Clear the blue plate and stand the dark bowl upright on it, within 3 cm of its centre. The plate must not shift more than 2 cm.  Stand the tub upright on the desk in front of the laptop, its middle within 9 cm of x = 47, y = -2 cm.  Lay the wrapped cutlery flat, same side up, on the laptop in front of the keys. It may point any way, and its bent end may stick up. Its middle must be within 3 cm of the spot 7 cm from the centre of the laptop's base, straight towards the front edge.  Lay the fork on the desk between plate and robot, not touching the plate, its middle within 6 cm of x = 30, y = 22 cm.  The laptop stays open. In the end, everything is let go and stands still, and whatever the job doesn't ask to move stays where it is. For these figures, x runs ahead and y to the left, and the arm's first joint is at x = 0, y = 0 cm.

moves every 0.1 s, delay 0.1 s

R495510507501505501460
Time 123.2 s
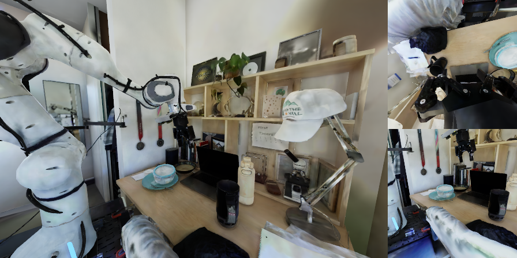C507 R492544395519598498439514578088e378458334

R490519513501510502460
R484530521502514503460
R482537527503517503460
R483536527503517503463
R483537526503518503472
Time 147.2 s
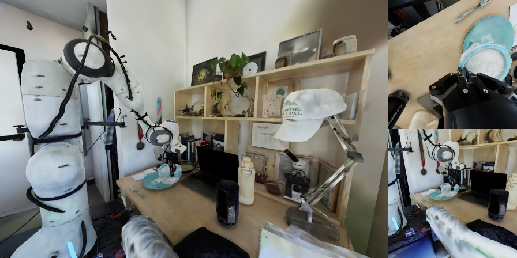C507 R468597431497599512463487592012e406458359

R516495452498497500490
R516496452498497500490
R516496452497497500490
R515496454497497499490
R515498454498497499490
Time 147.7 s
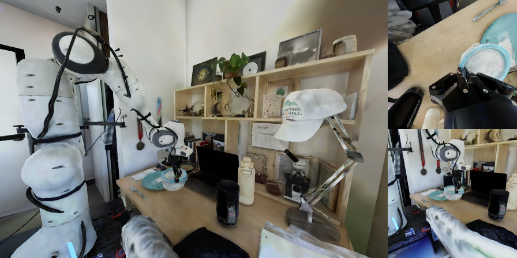C507 R478598415497600508463491592012e407458356

R515499454498497499490
R514500456498497500490
R511504461498497500490
R508508469
R504511476
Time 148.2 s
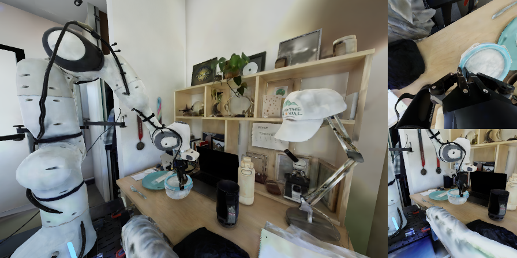C507 R486599400498600505463495593012e408458353

R502512483
R501514488
R501514492
R501514495
R501513496
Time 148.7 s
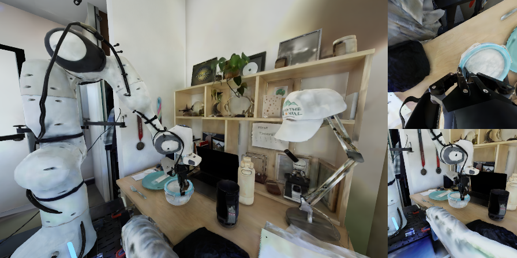C507 R487603395496600504462495592012e411459354

R501513497
R501512497
R502512497
R501509497
R501506499
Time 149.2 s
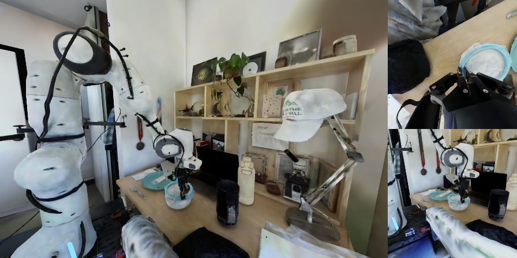C507 R487607394496600503461496592012e414459355

R500504500
R500503500
R500503500
R500503500
R498503500
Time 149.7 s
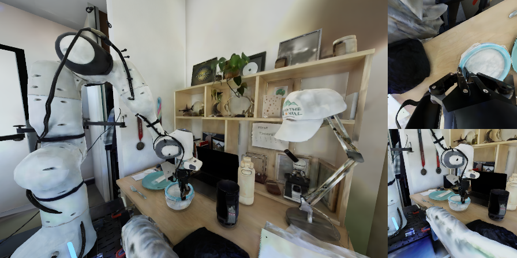C507 R488607394497600504461495592012e415460356

R497502500
R497501500
R497501500
R497500500
R497500500
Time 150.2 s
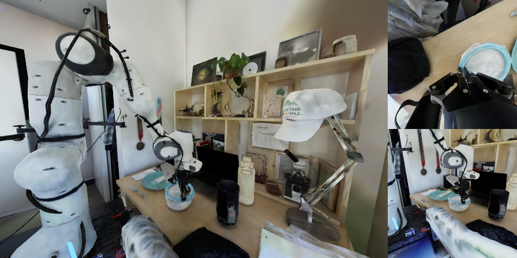C507 R488608394498600505460494592012e415460356

R497500500
R497500500
R497500500499500500522
R497500501499501500522
R497500501499501500522
R499499501499501500513
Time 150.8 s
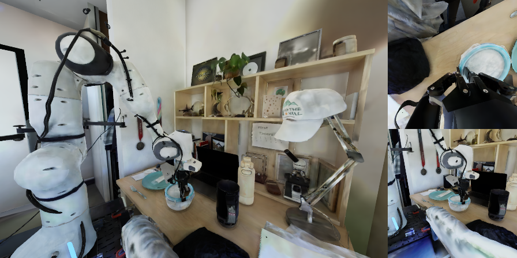C507 R487608393498600505460494592030e415460356

hold
R502498500
R502498500
R502498499
R502498499
